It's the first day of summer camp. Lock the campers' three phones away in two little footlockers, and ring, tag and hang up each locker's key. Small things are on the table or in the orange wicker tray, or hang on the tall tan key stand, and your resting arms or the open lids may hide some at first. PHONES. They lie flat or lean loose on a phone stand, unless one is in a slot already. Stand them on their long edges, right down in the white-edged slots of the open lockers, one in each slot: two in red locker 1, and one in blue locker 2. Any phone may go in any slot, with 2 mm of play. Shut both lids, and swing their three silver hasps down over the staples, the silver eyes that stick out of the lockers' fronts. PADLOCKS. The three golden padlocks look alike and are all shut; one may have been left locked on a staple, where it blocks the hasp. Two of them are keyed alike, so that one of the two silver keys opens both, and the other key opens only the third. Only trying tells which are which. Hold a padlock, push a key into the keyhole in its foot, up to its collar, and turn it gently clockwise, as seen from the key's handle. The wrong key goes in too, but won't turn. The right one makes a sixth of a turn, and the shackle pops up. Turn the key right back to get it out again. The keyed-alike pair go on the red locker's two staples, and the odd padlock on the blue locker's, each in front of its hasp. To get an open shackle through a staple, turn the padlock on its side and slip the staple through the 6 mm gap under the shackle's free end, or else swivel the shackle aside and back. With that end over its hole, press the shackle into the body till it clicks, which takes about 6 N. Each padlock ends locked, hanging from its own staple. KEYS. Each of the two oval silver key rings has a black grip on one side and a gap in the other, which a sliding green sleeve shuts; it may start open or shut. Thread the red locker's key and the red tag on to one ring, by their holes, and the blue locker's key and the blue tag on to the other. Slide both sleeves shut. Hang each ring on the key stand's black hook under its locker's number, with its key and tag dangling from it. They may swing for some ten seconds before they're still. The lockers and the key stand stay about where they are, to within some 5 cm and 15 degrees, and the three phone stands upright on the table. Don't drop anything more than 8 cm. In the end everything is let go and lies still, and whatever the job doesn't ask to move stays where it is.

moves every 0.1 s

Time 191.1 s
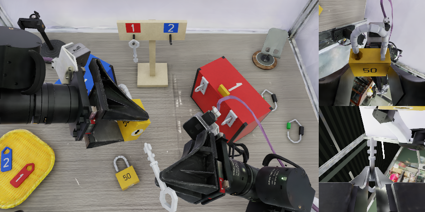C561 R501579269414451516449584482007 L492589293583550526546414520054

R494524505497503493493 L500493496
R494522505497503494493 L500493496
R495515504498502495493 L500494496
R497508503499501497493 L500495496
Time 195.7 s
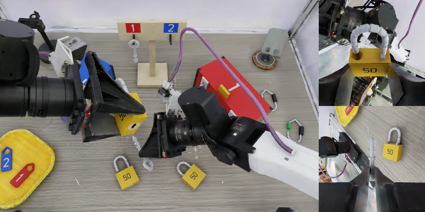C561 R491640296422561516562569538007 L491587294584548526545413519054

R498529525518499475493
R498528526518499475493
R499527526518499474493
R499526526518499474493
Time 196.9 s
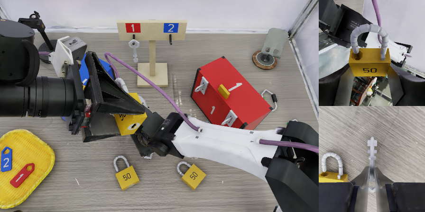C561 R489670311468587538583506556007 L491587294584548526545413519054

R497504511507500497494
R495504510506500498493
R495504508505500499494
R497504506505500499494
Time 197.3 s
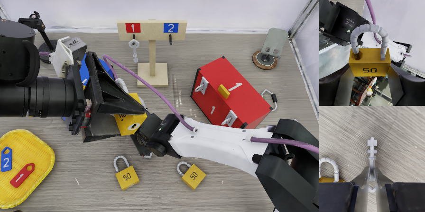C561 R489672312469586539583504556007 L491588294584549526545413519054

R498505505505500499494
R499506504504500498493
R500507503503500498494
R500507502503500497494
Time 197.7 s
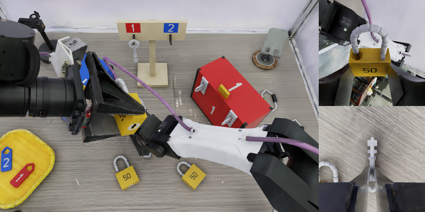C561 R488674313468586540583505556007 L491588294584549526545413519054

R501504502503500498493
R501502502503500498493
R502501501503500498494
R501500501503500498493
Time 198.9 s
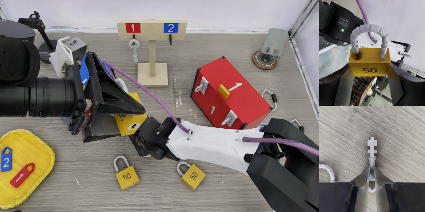C561 R488675314470585543583501556007 L491588294584549526545413519054

hold
R500500499499499500526
R500500499499500500526
R500500499499500500523
hold
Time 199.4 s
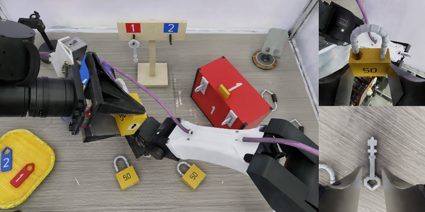C561 R488675314470585543583501556031 L491588294584549526545413519054

hold
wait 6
R500496499
R500491499
R500481500
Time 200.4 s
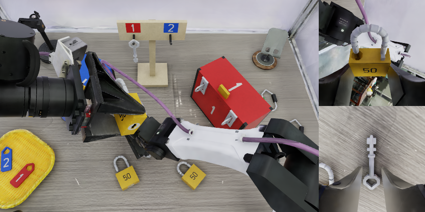C561 R489675313471586542583500556031 L491588295584548526545413519054

R499470501
R503457508 L501501501502501501490
R509448514501502502500 L502503502505502502490
R510453513502502503500 L502503502505502502490
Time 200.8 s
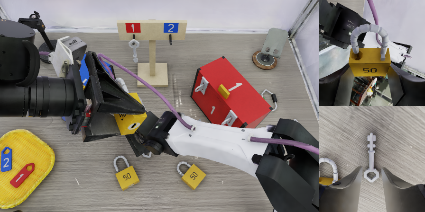C561 R490669314472587541583500556031 L491588295583548527545413518054

R517454519502502502500 L504507504508504504490
R524459522501502501500 L506510504511505506490
R529458525501503500500 L507513505513507507490
R531455528501503500500 L509515507515507509490
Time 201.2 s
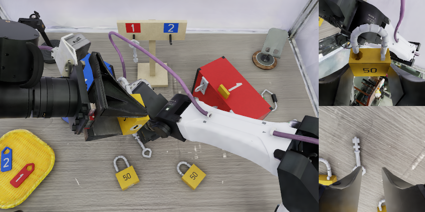C561 R496661320475588541585500552031 L492589295583549528548413509054

R531452527502503501500 L509517510516507509490
R531453526502502501500 L509518510517507510490
R524463517 L506514509513506508490
R526464516501501500500 L506514509514506508490
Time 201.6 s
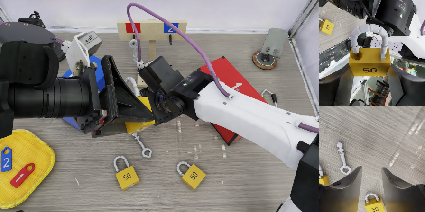C561 R504653328478588543588499548031 L494592296581551529555416495054

R527463517501501500500 L507514510514506508490
R531458522501502500500 L509515510516507508490
R526464519502502501500 L507513508513506507490
R528467517501502500500 L507514509514506507490
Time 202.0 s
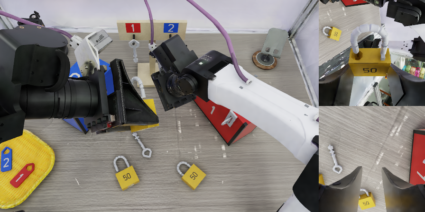C561 R511645335480588543590498544031 L495595298579552531559421483054

R530470514500502500500 L507514509515506508490
R534465518500503500500 L509515510516507509490
R528470516 L508513509513506507490
R530473515500503499500 L507513510513506507490
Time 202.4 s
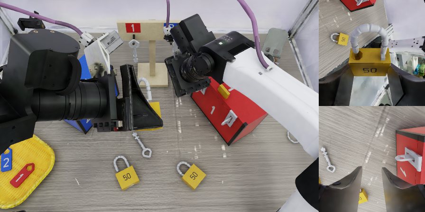C561 R519638341482588544592498540031 L497598299578553532562427470054

R531477513499502498500 L507514510515506508490
R536475517498503498500 L509514510517507509490
R529482514 L508512509513506507490
R533486513497503498500 L507513510514505507490
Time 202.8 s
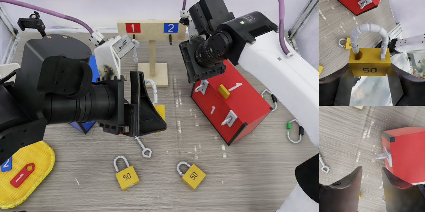C561 R528631346485588545594498535031 L499601300577554534564435459054

R534488510496503498500 L507513511515505508490
R539484514497504498500 L509514510517506509490
R531486512498503499500 L508511509513506507490
R535488510498504499500 L507511511514505507490
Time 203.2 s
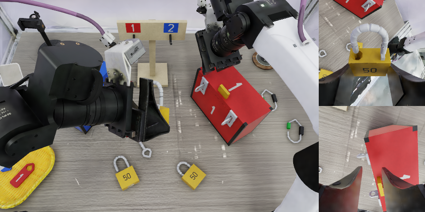C561 R538627351489589544595497530031 L500604301576554536565444448054

R535490508497504499500 L507513512515505508490
R541489511496505498500 L508514512517506509490
R533491509497504499500 L508511509514506507490
R536493506497504499500 L507511510514506507490
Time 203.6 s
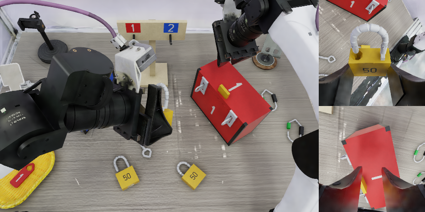C561 R548625355493590543597496524031 L502607303574555539565455439054

R538496502496504499500 L507511511515506507490
R545495504496506499500 L509513511517506508490
R535495504498505499500 L509511510514505507490
R537499501497506499500 L509511510514505507490
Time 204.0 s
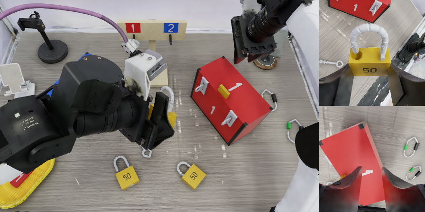C561 R560624357497591540599496517031 L504610304573554541564466431054

R536503497497505499500 L508510512516505507490
R543504497497507499500 L509512512518506508490
R534503498498505500500 L508510510514505507490
R537508494497506500500 L508509511514505507490
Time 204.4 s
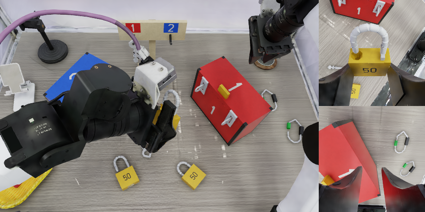C561 R569624357500592539599496510031 L505613305573554543562477425054

R535513490496506500500 L508508512515505507490
R540517487495507500500 L509511511517506508490
R531508491499505500500 L508509509514505507490
R533505492502506501500 L508510510515505507490
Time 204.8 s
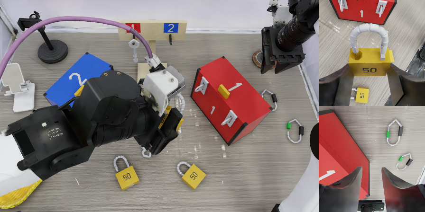C561 R580631354503595531600496503032 L507615306572553545558489419054

R531505490503505501500 L509509511516505507490
R536507485503507501500 L510510512518506508490
R528499489505505500500 L508508510514505507490
R529499489506505500500 L508508511515505507490
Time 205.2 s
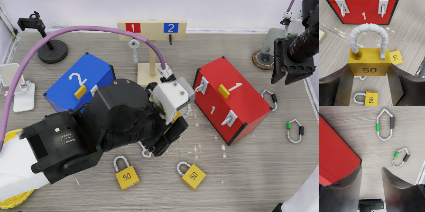C561 R589638349504597526600497495032 L509618307572552547553502415054

R528501488506505500500 L508507511516505507490
R532507482505506500500 L510510511518506507490
R526503487505505500500 L509509509514505506490
R527504486505505499500 L508508510515505506490
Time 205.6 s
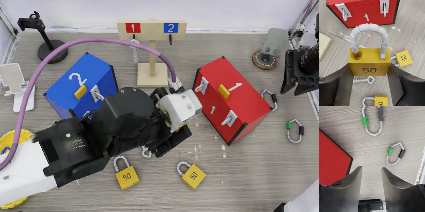C561 R598644343505597524599498487032 L511622309572550549548516413054

R525505486506505499500 L508506511516505506490
R529510479505506499500 L510507511518505507490
R523504484505505499500 L509506509514504506490
R525504485505505499500 L509507510515504507490
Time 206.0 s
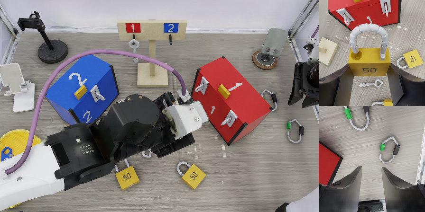C561 R605649337506597522598498480032 L512624310572548551542529414054

R524506484506504499500 L508506511516505507490
R527512477505505500500 L509508511518505508490
R522507481504504500500 L508507509514504506490
R523508484505505499500 L509508510516505507490
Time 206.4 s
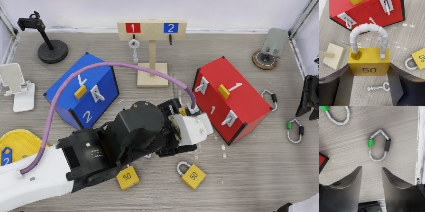C561 R612655330507598520596499473032 L514627311571547552535541416054

R521510486506504499500 L510507511518506507490
R519513483505503499500 L510507511518506507490
R518516488505503499500 L512510511521507509490
R517517496506502498500 L513511512523508510490
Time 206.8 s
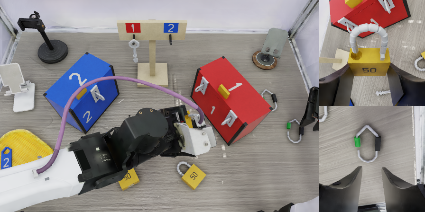C561 R617662324507598519595499469032 L516631313572544554526555420054

R511514503506500498500 L514511513526509510490
R508512506506499499500 L515512513528509511490
R506506506505499499500 L515510514529510511490
R504505504503499500500 L516507514529510510490
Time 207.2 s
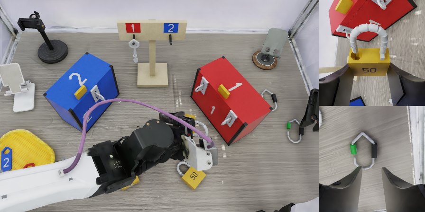C561 R618665326509597523595499469032 L520638315573541555510572432054

R503505500 L516505514529510510490
R502504499 L516505514530510510490
R501504499 L516505513530510510490
R502503499 L516507512530510510490
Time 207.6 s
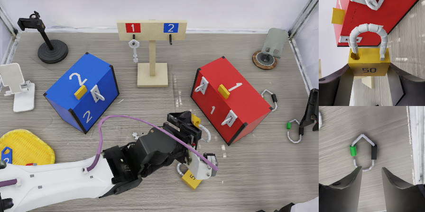C561 R619665326509597524595499469032 L523643318574537556495586450054

R501502498 L516506511529510510490
R501502498 L516505511529511510490
R500502498 L519503511527510508490
L520502511524509507490
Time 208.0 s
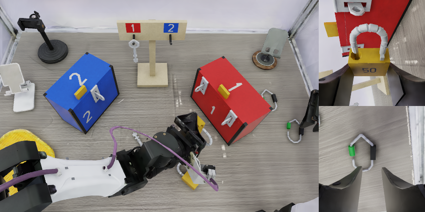C561 R619666325508597524595500469032 L527649321576533556480594472054

L518498507518507504490
L519493506513505501490
L521486506509503498490
L523484507507502496490
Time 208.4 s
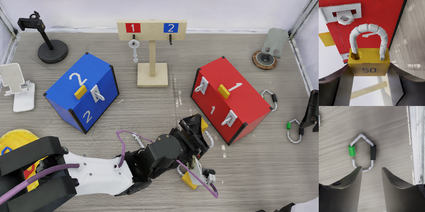C561 R619666325508597524595500469032 L530652322577532556475595481054

L521487507506502497490
L518491506505501498490
L514493504504501498490
L515493503504501498490
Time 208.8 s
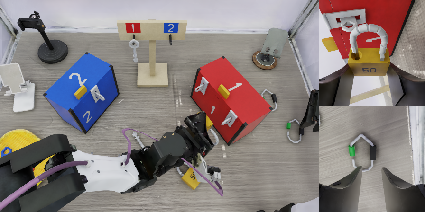C561 R619666325508597524595500469032 L533651323577530556475595483054

L515492503504501498490
L517491504504501498490
L515490504504501497490
L511491503503500498490
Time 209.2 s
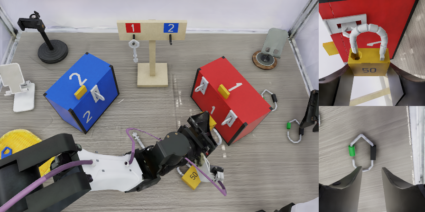C561 R619666325508597524595500469032 L535651324578530556475596483054

L508492503503500498490
L508492503503500498490
L508492503503500498490
L508492503503500498490
L507492502503500498490
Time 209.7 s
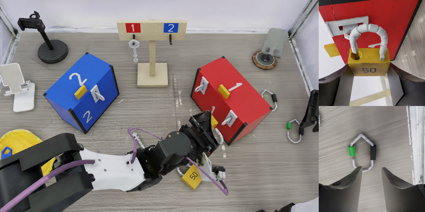C561 R619666325508597524595500469032 L537651324578529556476596484054

L504494501
L502496501
hold
hold
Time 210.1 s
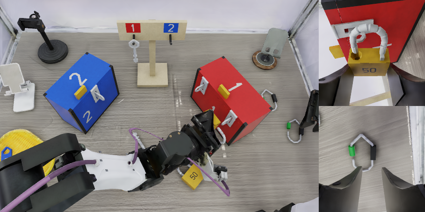C561 R619666325508597524595500469032 L538649324579526556477596486054

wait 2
L499500503500498501490
L498499506500497501490
L498500505
L498502504
L497505502
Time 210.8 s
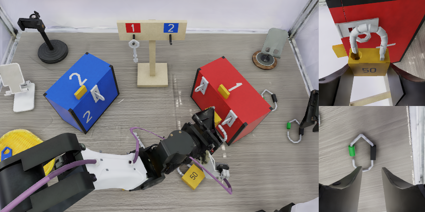C561 R619666325508597524595500469032 L538648325578525557479597487054

L497505501
L497505501
L497505501
L498505501
L498505500
L499505499
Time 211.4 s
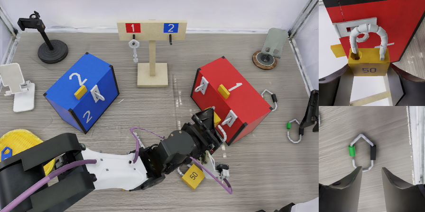C561 R619666325508597524595500469032 L538649325578526557478596486054

L499503500
hold
hold
hold
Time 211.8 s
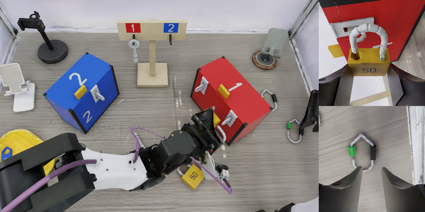C561 R619666325508597524595500469032 L538649325577527557476596486054

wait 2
L503500501
L505501502
L508502504
L508503505500499499490
L506503503
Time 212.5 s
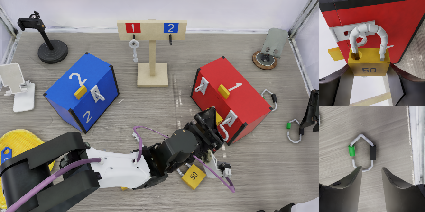C561 R619666325508597524595500469032 L540650326577527558477596486054

L503502502
hold
L500498501
L501499501
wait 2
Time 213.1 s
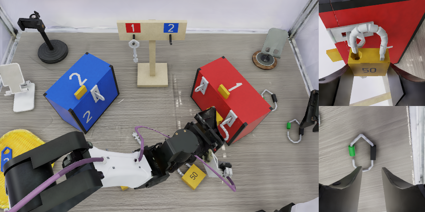C561 R619666325508597524595500469032 L540650327577527558477596486054

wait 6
L502498498
L504499495
L504499495
L503499495
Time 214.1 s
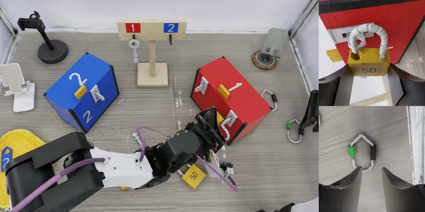C561 R619666325508597524595500469032 L541650326577527558477596486054

L502500496
L501499498
hold
hold
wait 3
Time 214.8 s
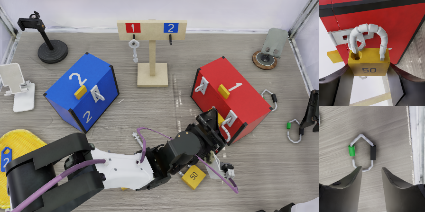C561 R619666325508597524595500469032 L541650326577527558477596486054

L502500501
L504500502
L505501503
L506502504
L506503504
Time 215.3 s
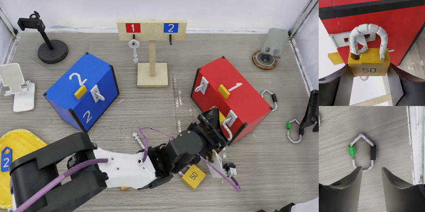C561 R619666325508597524595500469032 L542650327577526559478597486054

L506504504
L506504504
L506505504
L503505503
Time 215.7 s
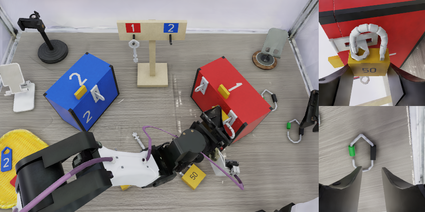C561 R619666325508597524595500469032 L544650328576525559479597486054

L502504502
L500505501499502502490
L500505501499502502490
L500505500499502502490
L501505499499502502490
L501505499499502502490
L501504499499502502490
L501504498499502502490
